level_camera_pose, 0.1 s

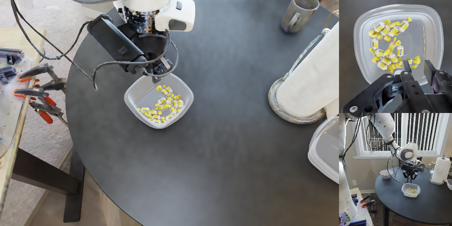R -40 458 347, 0 100 -2, -64 2 77, 26. Camera 587, 1 89 46, 100 -1 0
R490614337500600498436502577026

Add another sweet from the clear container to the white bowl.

R493614335500600500435500576025
